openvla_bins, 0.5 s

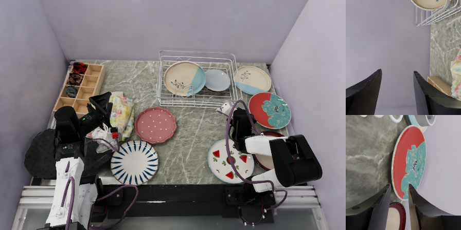R 347 8 1042, 31 -50 81, 47 -66 -59, 29. L -227 -52 821, 69 -53 50, -4 65 76, 50. Camera 964, 4 -51 -86

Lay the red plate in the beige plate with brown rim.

128 129 128 128 128 128 88 128 128 128 128 128 128 147
